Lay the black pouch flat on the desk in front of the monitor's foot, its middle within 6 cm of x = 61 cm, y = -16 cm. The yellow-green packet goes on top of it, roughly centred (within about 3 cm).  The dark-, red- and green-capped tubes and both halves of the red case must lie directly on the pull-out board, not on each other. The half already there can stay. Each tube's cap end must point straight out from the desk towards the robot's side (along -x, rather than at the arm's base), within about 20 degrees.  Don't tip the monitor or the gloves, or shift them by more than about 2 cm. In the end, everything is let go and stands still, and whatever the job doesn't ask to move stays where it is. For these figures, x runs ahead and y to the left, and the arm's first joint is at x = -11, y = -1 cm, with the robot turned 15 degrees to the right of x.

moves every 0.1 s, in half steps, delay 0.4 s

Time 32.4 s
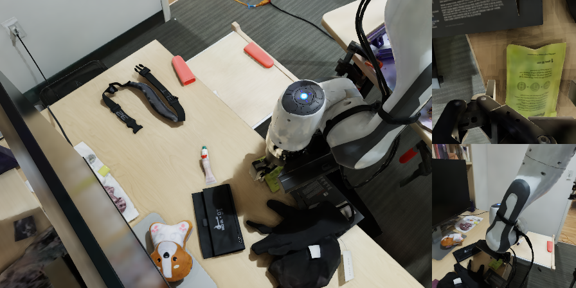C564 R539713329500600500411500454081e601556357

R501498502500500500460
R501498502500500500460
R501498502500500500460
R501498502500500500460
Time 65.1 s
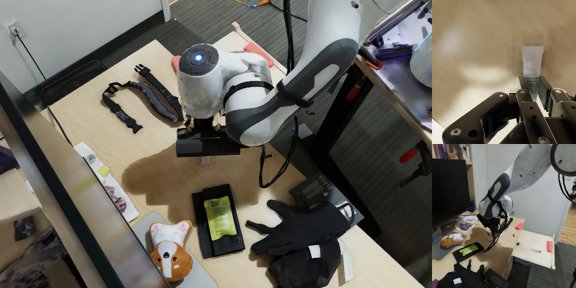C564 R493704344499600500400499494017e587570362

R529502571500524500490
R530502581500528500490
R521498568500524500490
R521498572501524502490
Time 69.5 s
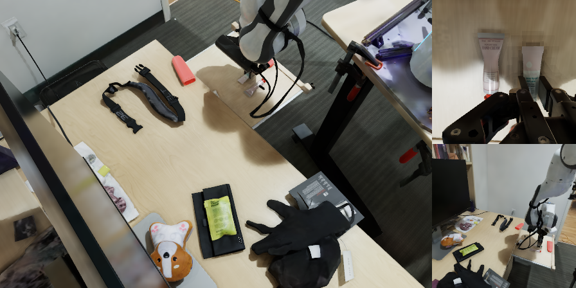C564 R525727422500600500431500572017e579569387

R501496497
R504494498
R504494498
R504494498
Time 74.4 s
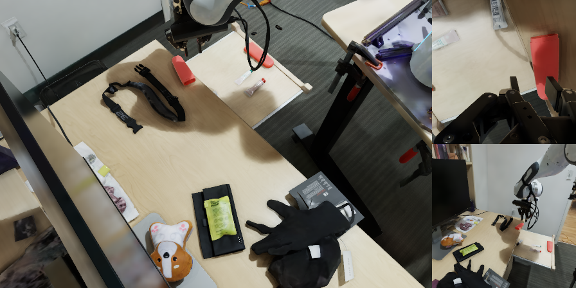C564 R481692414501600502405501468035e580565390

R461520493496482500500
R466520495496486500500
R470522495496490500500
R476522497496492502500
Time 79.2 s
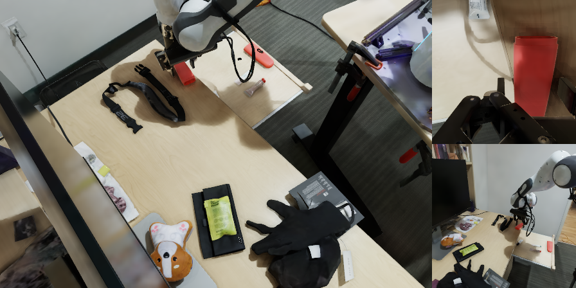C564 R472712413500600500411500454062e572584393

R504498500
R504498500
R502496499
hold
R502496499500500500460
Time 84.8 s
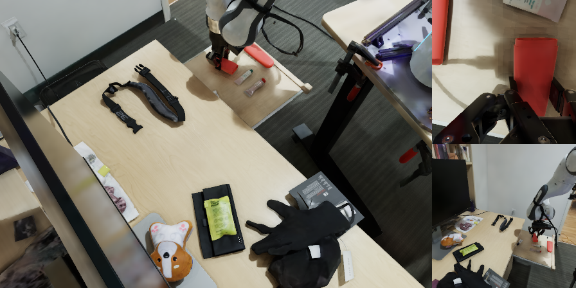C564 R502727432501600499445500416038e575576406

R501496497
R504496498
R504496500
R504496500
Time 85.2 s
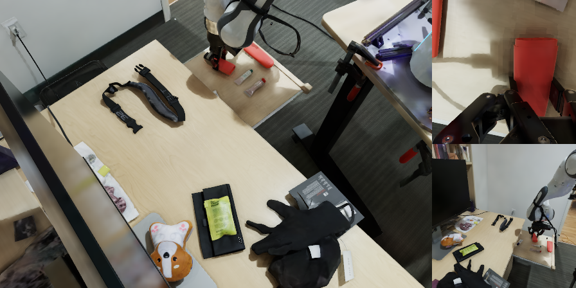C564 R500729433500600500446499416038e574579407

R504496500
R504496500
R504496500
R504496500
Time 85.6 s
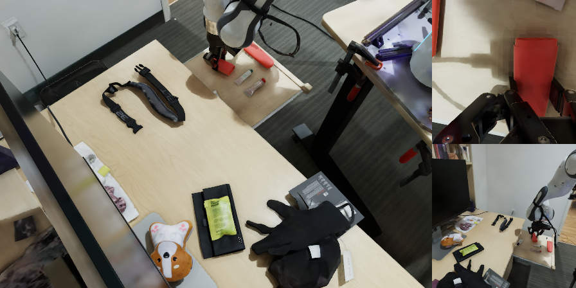C564 R500729433499600500445499416038e574579407

R506496499501500497540
R506496499501500497540
R506496499501500497540
R506496499501500497540
R506496499501500497532
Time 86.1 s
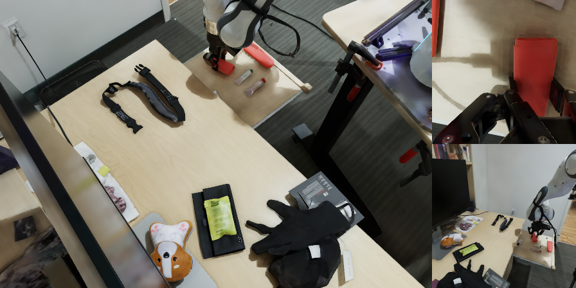C564 R500729433499600500445499417038e574579407

R505496497499500498523
R504496498500500500514
hold
hold
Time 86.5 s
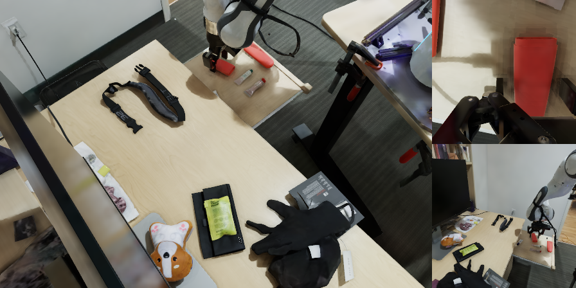C564 R500729433500600500445500417069e574579407

hold
hold
hold
hold
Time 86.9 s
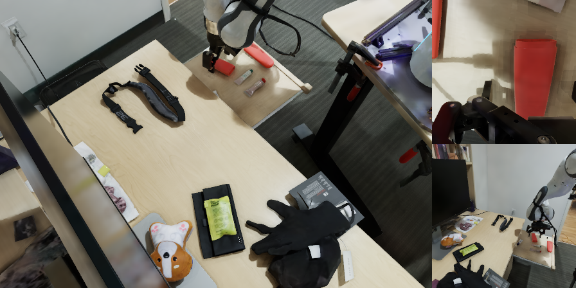C564 R500729433500600500445500417087e574578407

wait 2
R497480499
R499458498
R501448493497484504500
R506444486495468507500
R513452473494454510500
R517462462494446514500
R520474452493444517500
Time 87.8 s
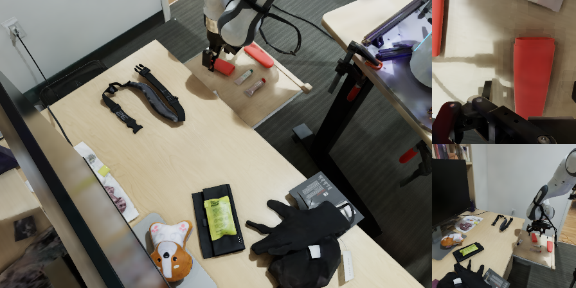C564 R500727433500600500445500417087e575577406

R523480444494442519500
R526488431495442521500
R526492424497444520500
R523496421497444521500
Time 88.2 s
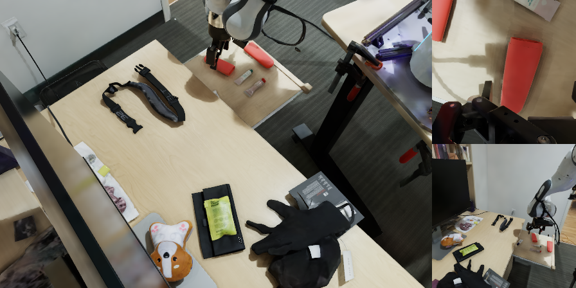C564 R501720429495600498463496407087e578570408

R518500421499444521500
R511504429500444522500
R504506437500446522500
R497504463500462518500
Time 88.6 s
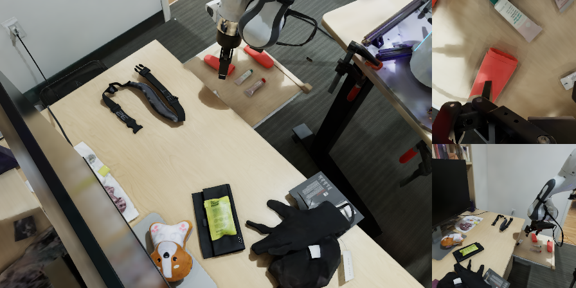C564 R504719418488599493491492401087e581566411

R486512473501462520500
R479518477501462520500
R477520480500466518500
R474524484501474515500
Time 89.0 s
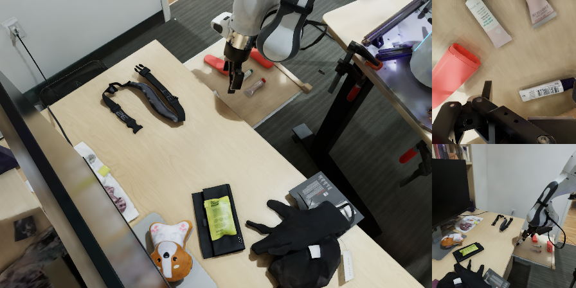C564 R508720406482598489518493402087e581565413

R470524489500480513500
R466522490499484512500
R464520491499486512500
R461520493499488512500
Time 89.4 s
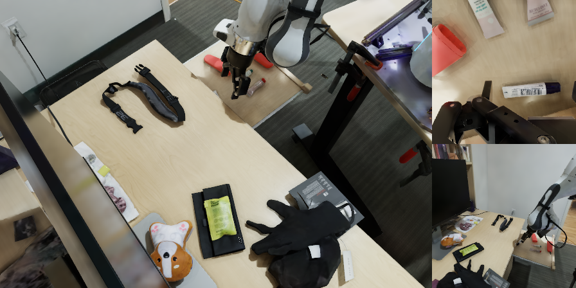C564 R508720402478597487534496406087e581567415

R461520493499488512500
R461522493498488510500
R464520496498490510500
R466516499497494508500
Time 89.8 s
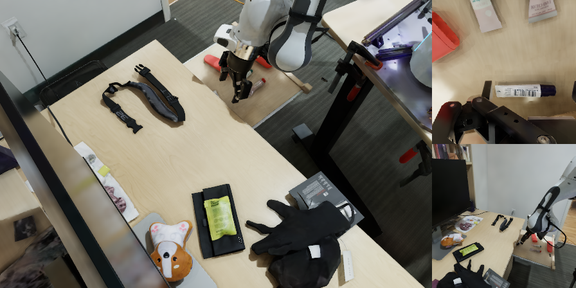C564 R507723399476596486543498410087e580569416

R471512504497496508500
R471510506497498508500
R471508506497498508500
R473508505496498506500
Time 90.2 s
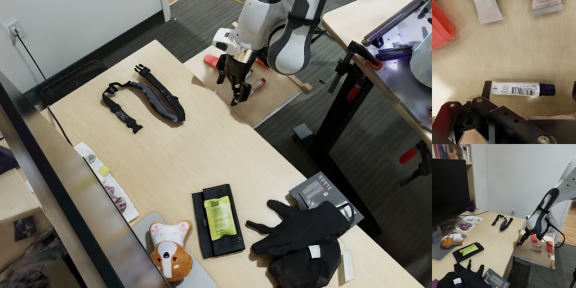C564 R505724397475596485548499412087e579571416

R478508505
R485508505
R492506502
R497502499
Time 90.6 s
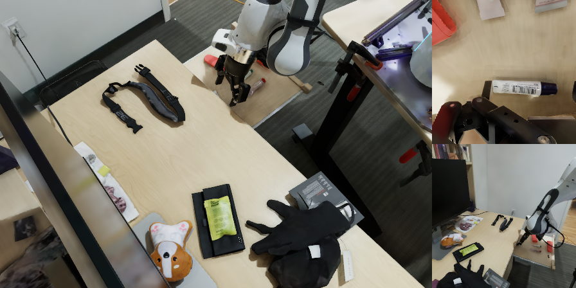C564 R504725397473595485548500412087e578572417

R500498496
R502496495
R504496498
R503496501
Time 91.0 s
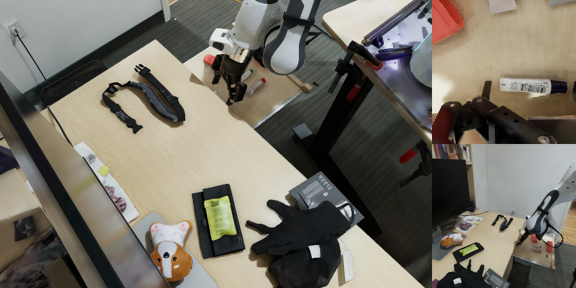C564 R502726399472594484549499413087e578575419

R504498503
R504498503
R504498503
R504498503
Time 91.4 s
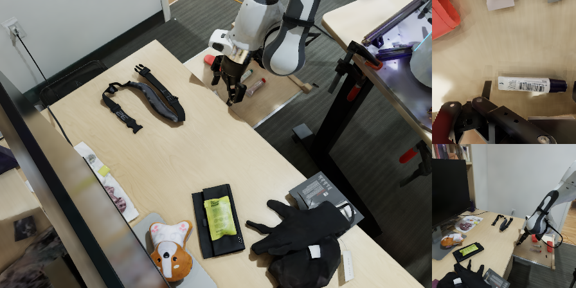C564 R501726398472594483549499413087e578575419

R504498503
R502506499504502498500
R503512496
R502516495504504498500
R496520493
R492522493502506499500
R488526495500506500500
R487528496500506500500
R487524497498506501500
R488520499499506503500
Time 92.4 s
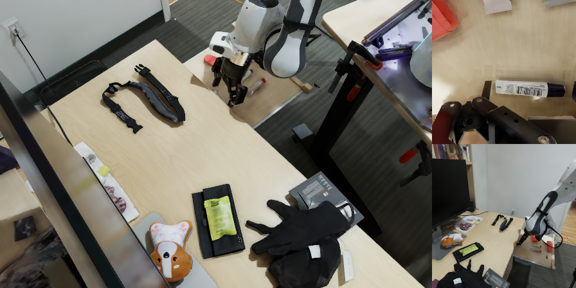C564 R502727397473595485550500413087e577576417

R490516498499506503500
R491514500500506500500
R493512499500506500500
R491510500
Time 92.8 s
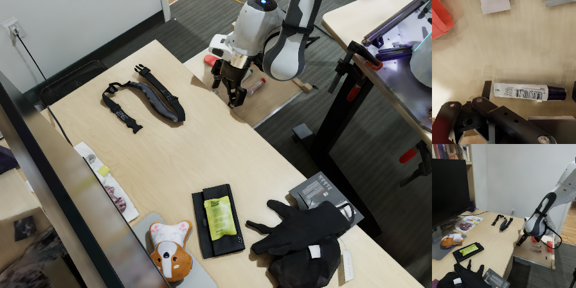C564 R502729397473595485550500413087e576577416

R492510497
R495508498
R497506499
hold
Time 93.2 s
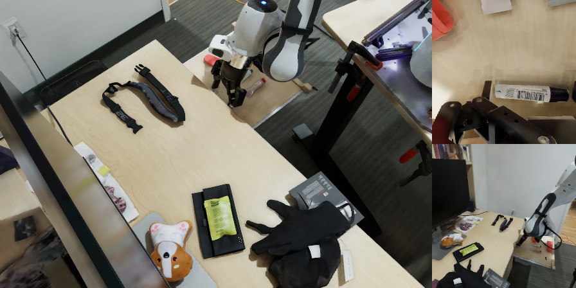C564 R501730397472595485549501413087e576578416

hold
hold
hold
hold
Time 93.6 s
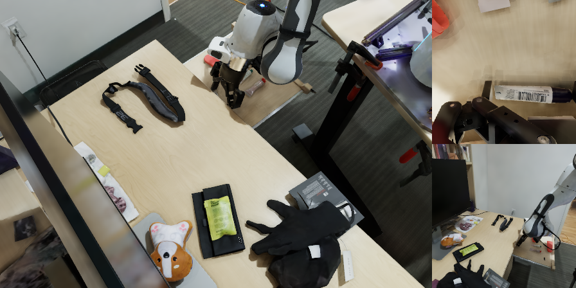C564 R501731396472595486547501412087e575579415

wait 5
R502498499500500500481
R502498499500500500481
R502498499500500500484
R502498499500500500487
R502498499500500500487
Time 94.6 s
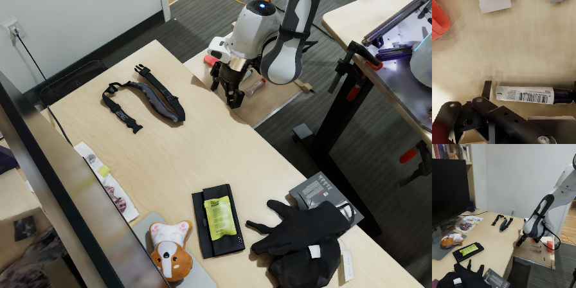C564 R500731397472595486547501412086e575579415

R502498499500500500487
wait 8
R514484511
R525470523
R532464528506484499490
R535462529511468499490
R535464525515454499490
R539470523518446495490
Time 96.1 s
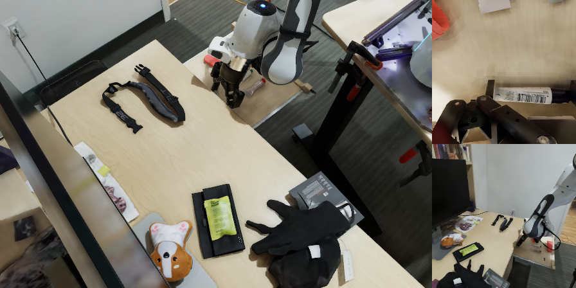C564 R501731397471595486547501412082e575579415

R542476521520442495490
R544478520520442495490
R546480519520440495490
R548482519519440493490
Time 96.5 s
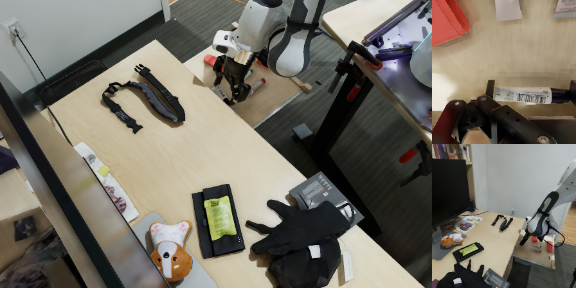C564 R504726400472595487558506419082e578574417

R548484516519440493490
R550484515519440493490
R554486513519440493490
R556486512517440494490
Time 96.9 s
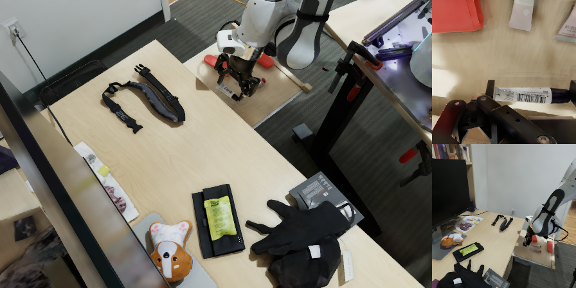C564 R509724401476597489577511438082e580569417

R556488510516440492490
R558490509516438492490
R560492508516438492490
R564492508516438492490
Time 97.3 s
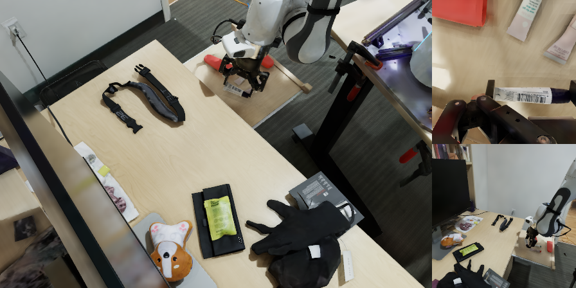C564 R516723402481598491592514462082e582566416

R563494509516438492490
R560496508514438493490
R553498507514438493490
R548500507514440493490
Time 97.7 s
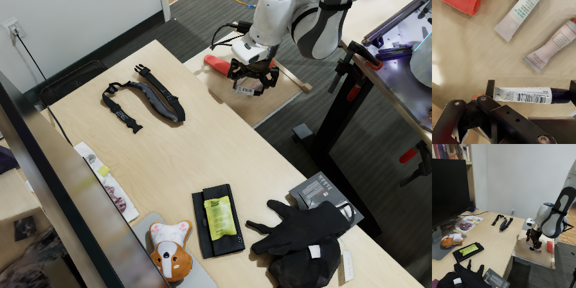C564 R524722401487599492599513490082e584563416

R540504509514440493490
R534506510513438491490
R527508509512438492490
R521510510512438492490
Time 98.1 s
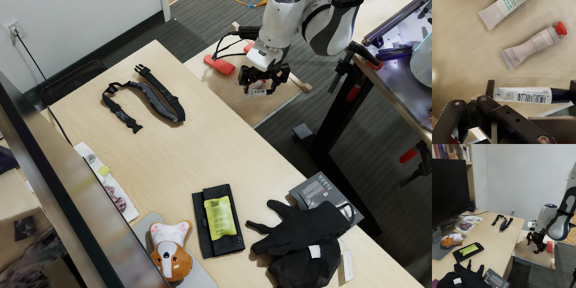C564 R533723400491599494598510519082e585561416

R512514510508450494490
R503516510506462495490
R496520509504470496490
R493524508503474496490
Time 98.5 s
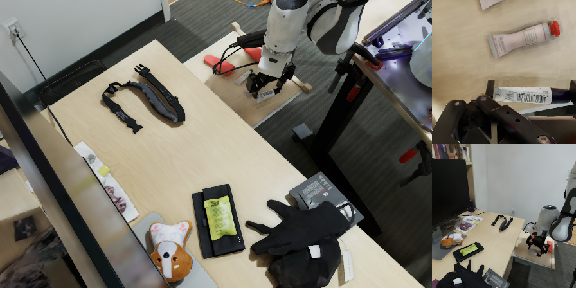C564 R538724400496600497589504546082e585561415

R490530507503478496490
R490532507503480496490
R489528505501484497490
R488522506502488499490
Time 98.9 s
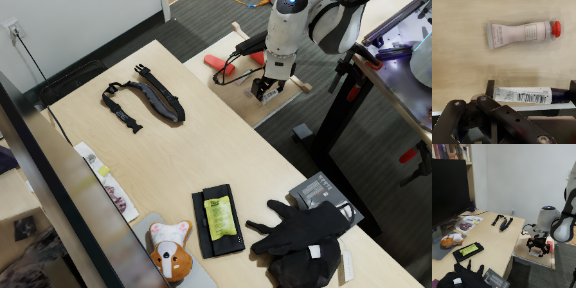C564 R541725401499600500580501560082e585561415

R488518506502490499490
R488514506502490499490
R488514506502492499490
R488514506502492499490
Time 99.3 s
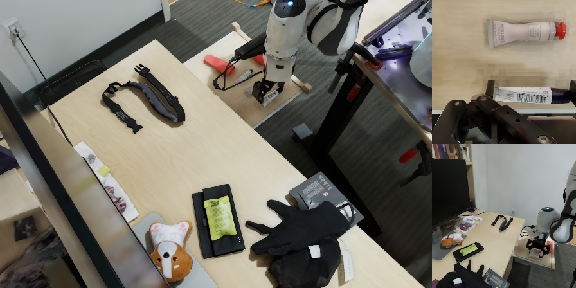C564 R541727401500600500576500565082e584562415

R489512505500494500490
R493510504
R496506502
hold
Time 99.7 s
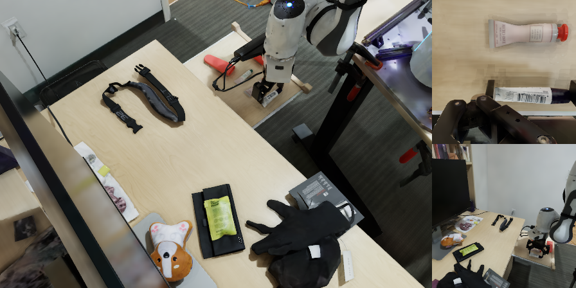C564 R541728401501600501575499566082e583563415

hold
hold
R502496499
R502496499
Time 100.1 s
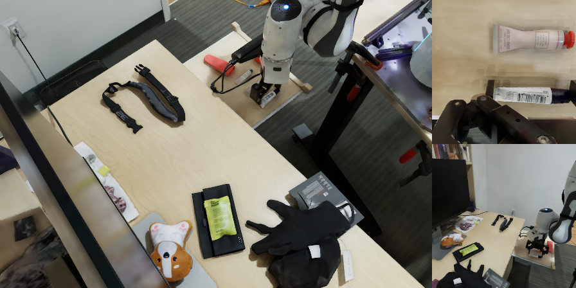C564 R540730401501600501574499568082e582565416

hold
hold
hold
hold
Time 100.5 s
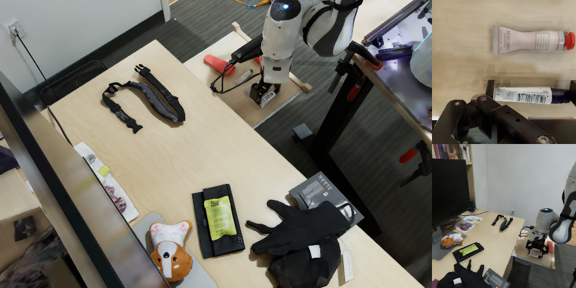C564 R539730401500600500574499568082e582565417

hold
R503498501502500499514
R503498501502500499506
R503496501500500500506
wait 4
